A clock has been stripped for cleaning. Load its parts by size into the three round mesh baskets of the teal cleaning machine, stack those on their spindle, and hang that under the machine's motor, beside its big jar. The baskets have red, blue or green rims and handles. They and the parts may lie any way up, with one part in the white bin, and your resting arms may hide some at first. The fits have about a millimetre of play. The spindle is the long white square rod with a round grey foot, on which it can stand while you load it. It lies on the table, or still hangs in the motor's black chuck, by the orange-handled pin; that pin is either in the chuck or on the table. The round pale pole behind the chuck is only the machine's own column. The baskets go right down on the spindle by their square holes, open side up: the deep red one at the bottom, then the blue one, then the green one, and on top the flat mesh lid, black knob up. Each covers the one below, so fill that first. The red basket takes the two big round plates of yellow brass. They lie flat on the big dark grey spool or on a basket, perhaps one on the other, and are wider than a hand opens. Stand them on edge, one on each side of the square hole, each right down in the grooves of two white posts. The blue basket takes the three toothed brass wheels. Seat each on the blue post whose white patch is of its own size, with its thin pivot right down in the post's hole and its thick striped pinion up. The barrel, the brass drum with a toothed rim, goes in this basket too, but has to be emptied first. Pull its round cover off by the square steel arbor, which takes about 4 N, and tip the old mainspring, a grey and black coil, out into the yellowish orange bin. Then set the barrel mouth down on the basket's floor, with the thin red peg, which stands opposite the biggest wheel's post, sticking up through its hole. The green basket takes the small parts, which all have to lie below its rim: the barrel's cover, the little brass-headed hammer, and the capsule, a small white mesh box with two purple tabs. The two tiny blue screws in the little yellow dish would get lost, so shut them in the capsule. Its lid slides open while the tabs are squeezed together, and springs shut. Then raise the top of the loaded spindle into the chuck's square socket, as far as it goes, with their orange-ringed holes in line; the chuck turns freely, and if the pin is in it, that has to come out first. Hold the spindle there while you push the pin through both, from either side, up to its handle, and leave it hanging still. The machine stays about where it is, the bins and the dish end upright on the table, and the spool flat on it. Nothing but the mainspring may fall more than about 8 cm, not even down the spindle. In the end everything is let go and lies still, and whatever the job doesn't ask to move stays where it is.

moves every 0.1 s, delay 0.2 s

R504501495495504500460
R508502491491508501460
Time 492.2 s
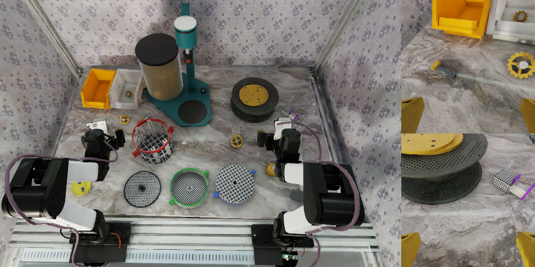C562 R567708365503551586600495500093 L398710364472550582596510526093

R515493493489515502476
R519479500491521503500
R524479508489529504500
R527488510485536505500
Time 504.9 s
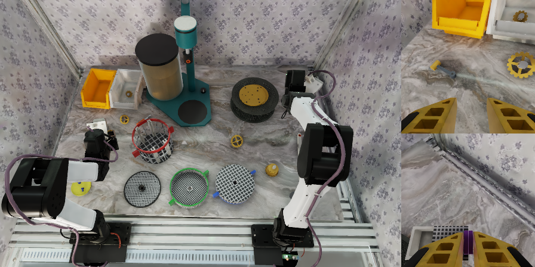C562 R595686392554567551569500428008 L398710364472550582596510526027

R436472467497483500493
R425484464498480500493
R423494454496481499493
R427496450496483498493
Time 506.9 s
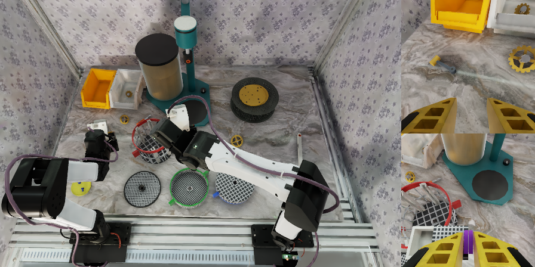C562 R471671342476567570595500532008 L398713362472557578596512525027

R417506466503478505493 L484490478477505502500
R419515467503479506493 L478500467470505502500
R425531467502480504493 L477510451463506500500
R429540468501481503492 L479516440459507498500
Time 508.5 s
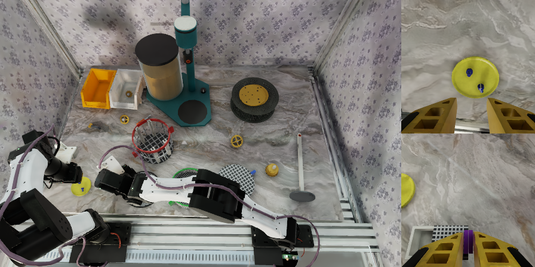C562 R416710322445566551568501573008 L381706313495600503600505504027

R495504492 L511503487495501494500
R495504492 L511503487495500494500
R496504492 L511503487495500494500
R497504493 L511503488495500494500
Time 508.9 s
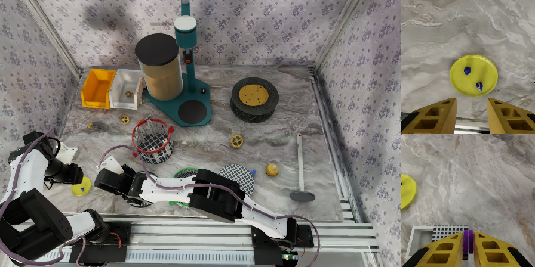C562 R415710321444566551568501573008 L382707313495600502600505503027

R498502495 L510502488495500494500
L508501491496500496500
L505501494497500497500
L503501497
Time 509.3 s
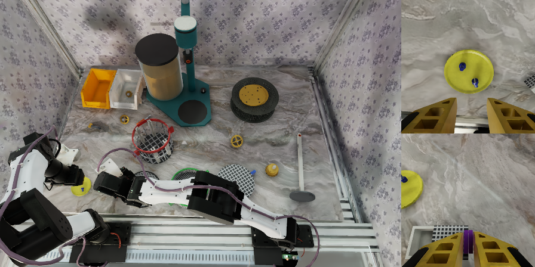C562 R414711319443566549566501575008 L384707311499600500600501503027

hold
hold
hold
hold
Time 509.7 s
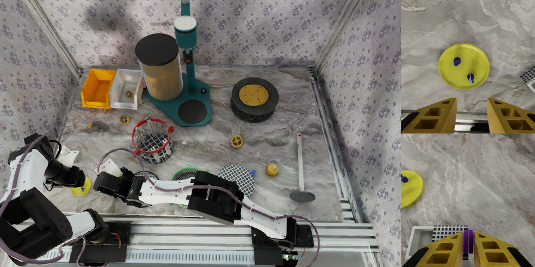C562 R414711319443566549566501575008 L385707310501600498600499503027

L499501502501496500500
L499502503502492499500
L498505502502488498500
L497507502502485498500
L495508504503486499500
L492508508504486500500
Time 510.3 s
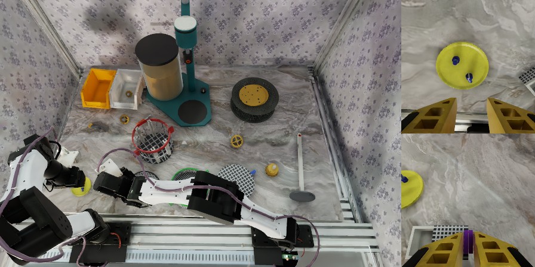C562 R414711319443566549566501575008 L385708309504600497599496510027

L490511511505490502500
L490514512506492502500
L493518511505496503500
L495519511505497503500
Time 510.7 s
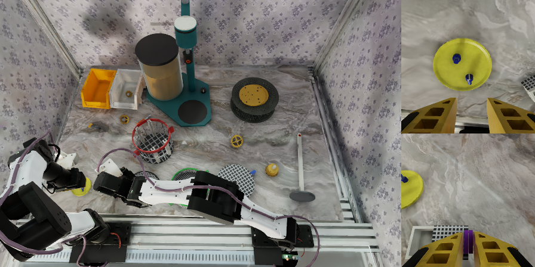C562 R414711319443566549566501575008 L385712308507600497598494519027

L495518510504498503500
L496517509504498502500
L495512509504498502500
L495508509504498503500
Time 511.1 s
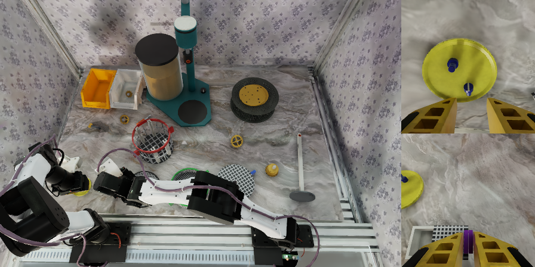C562 R414711319443566549566501575008 L386718307508600496598493520027

L494504510504499503500
L494502510504499503500
L494501509503499503500
L495500509503499503500
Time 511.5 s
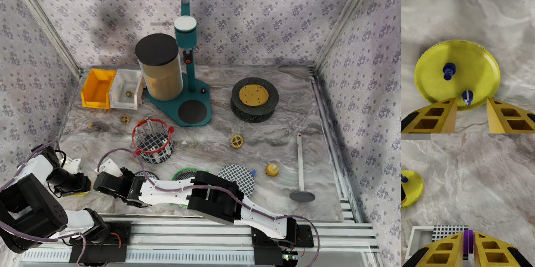C562 R414711319443566549566501575008 L386720307508600496598493520027

L495500509503499503500
L495500508503498503500
L495500508503499503500
L497500506502499502500
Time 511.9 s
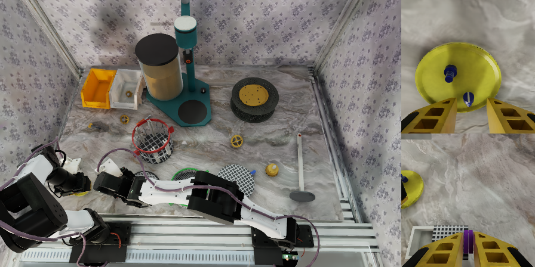C562 R414711319443566549566501575008 L385720308508600497598493521027

L498500504
hold
hold
hold
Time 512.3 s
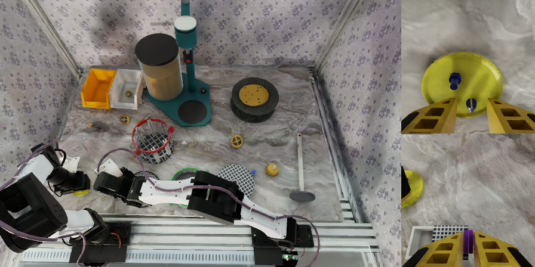C562 R414711319443566549566501575008 L385720309506600499597494522027

hold
L500500500500500500473
L500500499500500500473
L500500499500500500491
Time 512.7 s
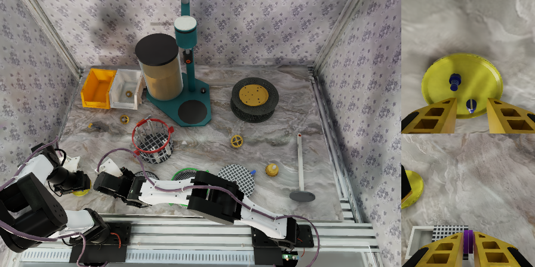C562 R414711319443566549566501575008 L385720309506600499597494522009

L500500499500500500492
L500500499500500500492
L500500499500500500492
L500500500
L500500500
L500500500
L500500499
L503489496498499499492
L506479492497497497492
L510470492496490495492
L512464495495484494492
L518467497491473490492
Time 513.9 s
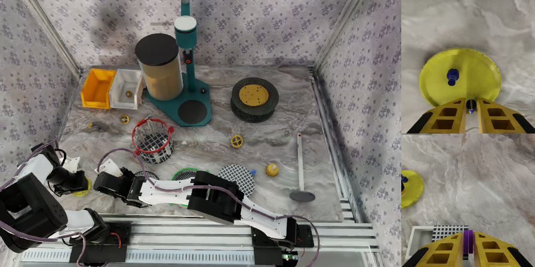C562 R414711319443566549566501575008 L386718308508600497597493524009

L525472497487465485492
L530477497484458481492
L533480497481453478492
L533480497480448477492
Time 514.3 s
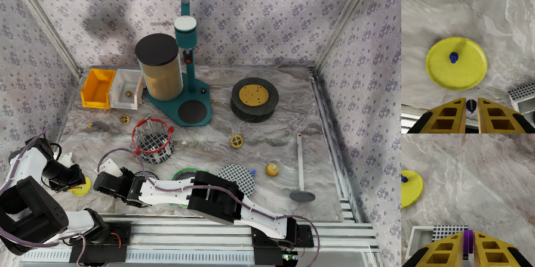C562 R414711319443566549566501575008 L388710310517598494585488551009

L532478498480445477492
L531479499480445478492
L530480499480446478492
L528484499483453480492
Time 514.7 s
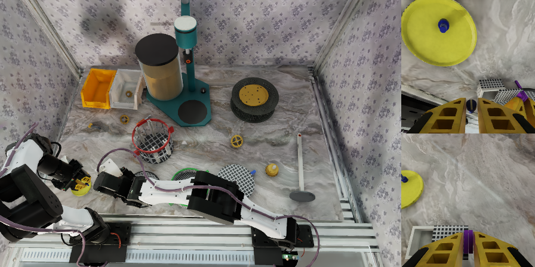C562 R414711319443566549566501575008 L396707311538592492549487586009

L526488498486458482492
L523500499489470486492
L521511500491479489492
L516514501494487492492
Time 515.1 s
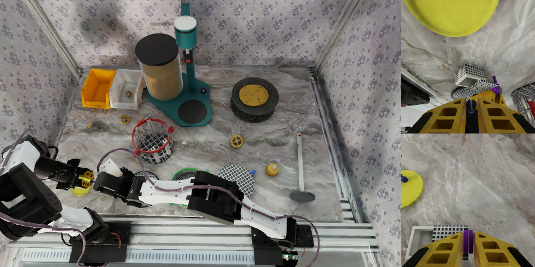C562 R414711319443566549566501575008 L401705312553585500509495599009

L513516501496492494492
L511513499497496495492
L510509498498498496492
L508503499498498496492
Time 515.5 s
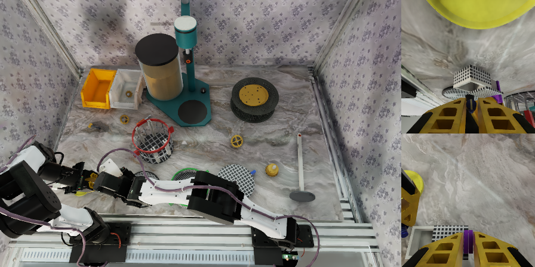C562 R414711319443566549566501575008 L404711311556583501499500600009

L507500499498498496492
L507499499498499496492
L507499498498499496492
L507498498498499496492
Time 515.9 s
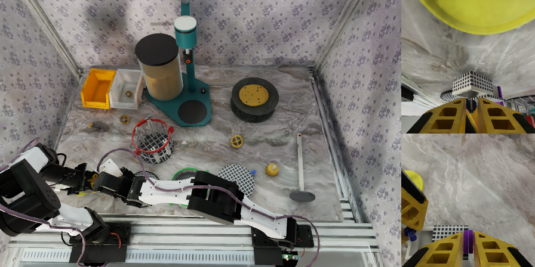C562 R414711319443566549566501575008 L405712311556583501499499600009

L507498497498499496492
L506498497498499497492
L505498497498499497492
L504498497
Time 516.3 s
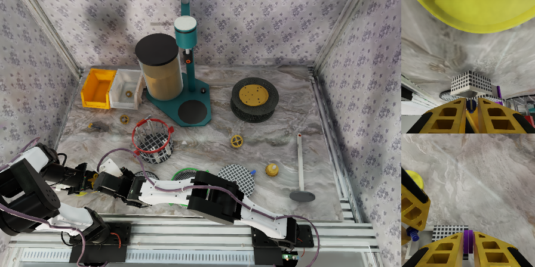C562 R414711319443566549566501575008 L405712311557582502498499600009

L503498497
L503498496
L502498496
L502499497
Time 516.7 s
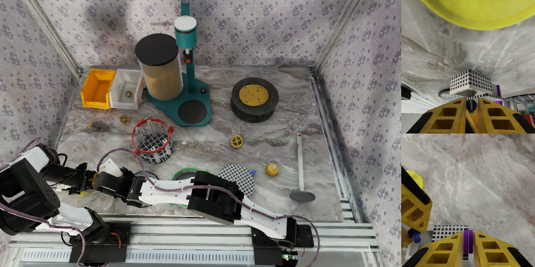C562 R414711319443566549566501575008 L406712312558581502497500600009

L501499498
hold
hold
hold
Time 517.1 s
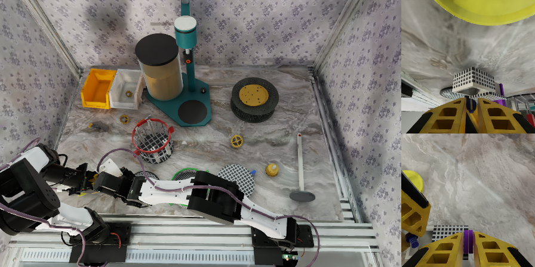C562 R414711319443566549566501575008 L406712311559581501497501600009

hold
L499500500500500500514
L499500500500500500513
L499500500500500500511
hold
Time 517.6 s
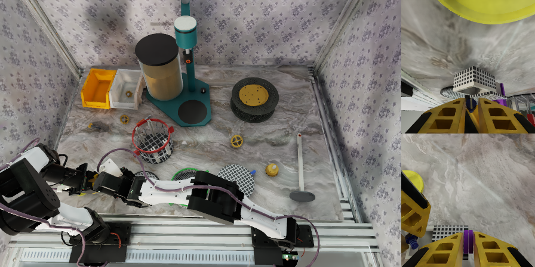C562 R414711319443566549566501575008 L406712311559581500497501600021

hold
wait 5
L496490495499503502505
L493481489498505503505
L485474490499508505500
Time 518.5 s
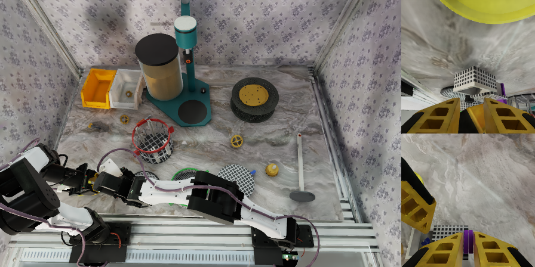C562 R414711319443566549566501575008 L407711310560580500498502600023

L477471492502510509500
L467476497505518513500
L460482498505526515500
L449490507507537520500
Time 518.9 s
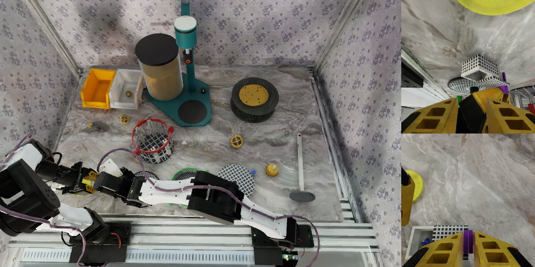C562 R414711319443566549566501575008 L402704309557582496504502600025

L442496513508544523500
L438501519508547524500
L437502524509547525500
L447506524508538521500
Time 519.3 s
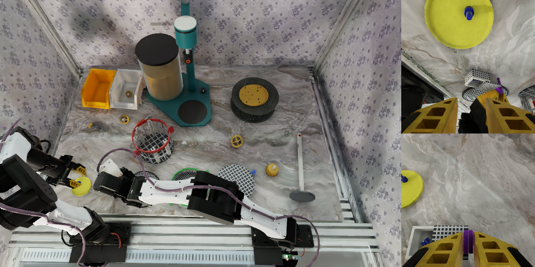C562 R414711319443566549566501575008 L389701314540591487538496592025

L458510523508529517500
L474515512505519511500
L485518505502513508500
L488514503502508507500
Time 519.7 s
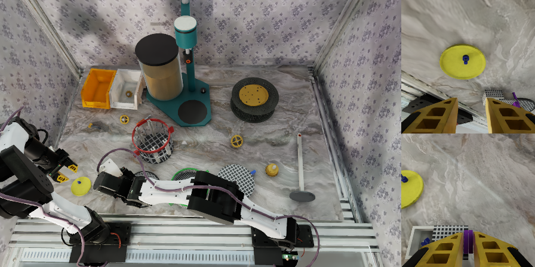C562 R414711319443566549566501575008 L380704317527595482564497577025

L490511503501506506500
L488507505502505507500
L488506506502504507500
L488506506502504507500
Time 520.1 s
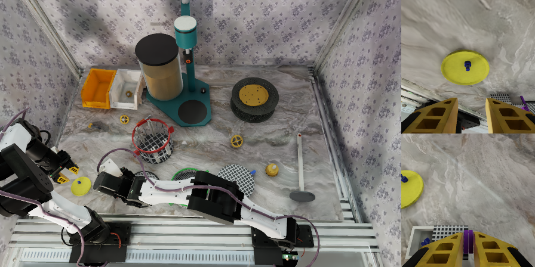C562 R414711319443566549566501575008 L380706317526595480567497574025

L488506506502503507500
L490505505502503506500
L493504503501502504500
L496502502
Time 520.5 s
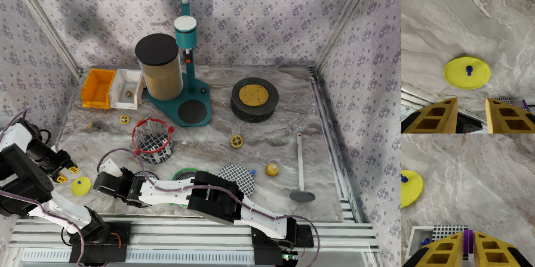C562 R414711319443566549566501575008 L378707318522596481568499573025

L498501501
hold
hold
hold
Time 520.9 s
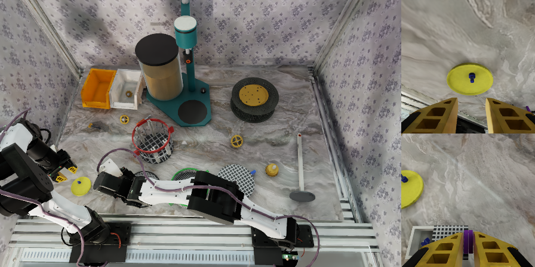C562 R414711319443566549566501575008 L377707318519596481569500572025

hold
L501504502501499500500
L501509505503498500500
L503516503503498500500
L504521501
L505522499501498500500
L504521500
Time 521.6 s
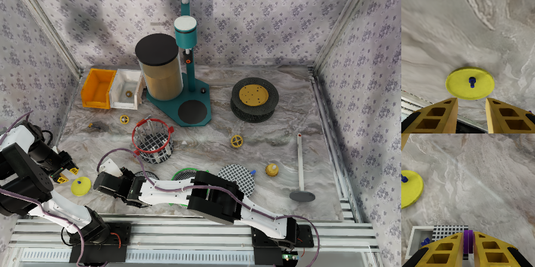C562 R414711319443566549566501575008 L378711317519596481570500572025

L504518501501498500500
L504516500
L503511500501498500500
L502507501
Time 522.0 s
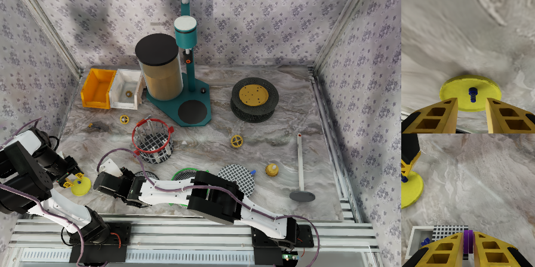C562 R414711319443566549566501575008 L379718315520596480570500571025

L501503503
L501502503
L501501502
L502501501
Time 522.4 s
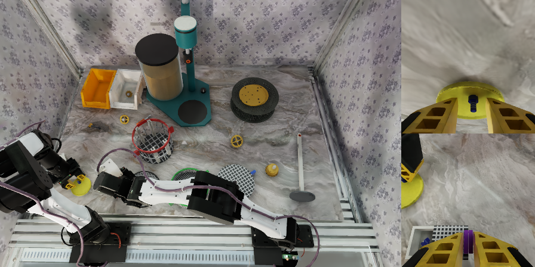C562 R414711319443566549566501575008 L380719315519596481570500571025

L502500501
L502500501
hold
hold
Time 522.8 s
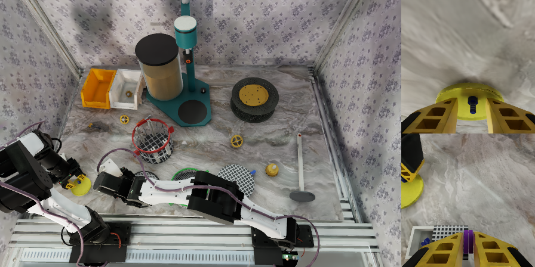C562 R414711319443566549566501575008 L380720315519596481570500571025

L501500501500499499475
L501500500500499499475
L501500500500500499492
L501500501500500499492
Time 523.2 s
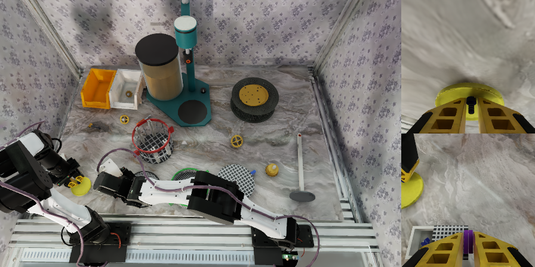C562 R414711319443566549566501575008 L380720315519596481569501572009

L501500501500500499492
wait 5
L504487499500498498492
L507475497499497496492
L514466497498490494492
L519460498499484492492
L531461493497473488492
L541463488495464484492
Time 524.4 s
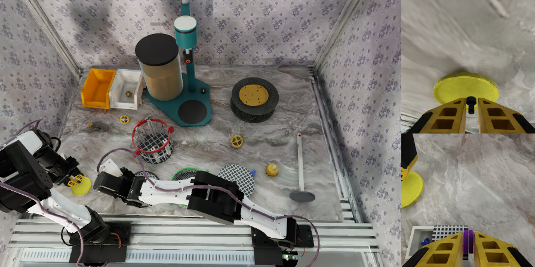C562 R414711319443566549566501575008 L382715316526595480564499577009

L547466487493457482492
L550469487492453481492
L548476487493456482492
L543482489495461484492
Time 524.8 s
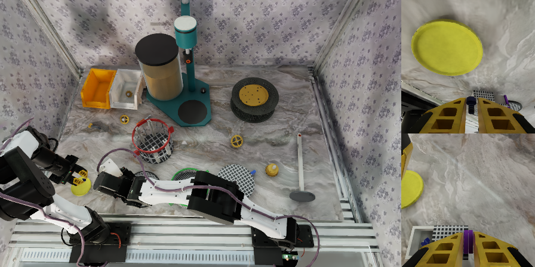C562 R414711319443566549566501575008 L393708314544589489533495594009

L532494495498472489492
L523503501501481494492
L515511502500488496492
L511516502500493498492
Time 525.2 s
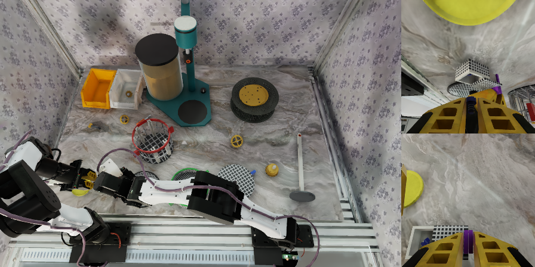C562 R414711319443566549566501575008 L404707311557582499503499600009

L507513502500496499492
L506510500
L503505501
L502502501
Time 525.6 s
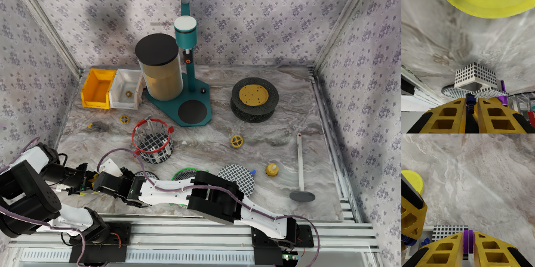C562 R414711319443566549566501575008 L407711310558581500498502600009

L502500501
L502499500
L503499500
L503499499
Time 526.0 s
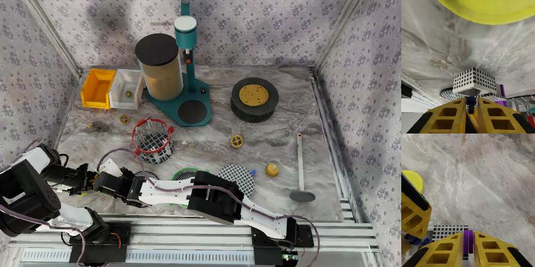C562 R414711319443566549566501575008 L407712311558581501497501600009

L502499500
hold
hold
hold
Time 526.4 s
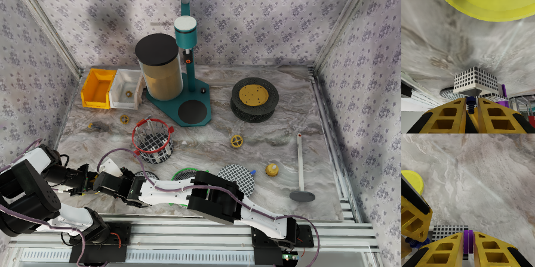C562 R414711319443566549566501575008 L407712311559581501497501600009

L500499500501501500514
L500499500501501500513
L500499500501501500511
hold
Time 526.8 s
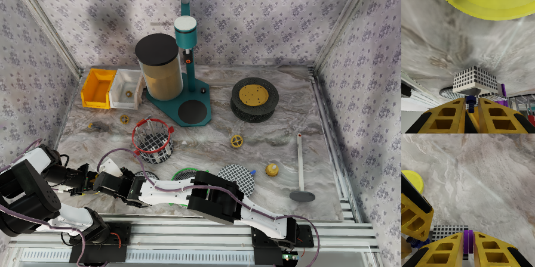C562 R414711319443566549566501575008 L407712311559581501497501600020

hold
hold
hold
hold
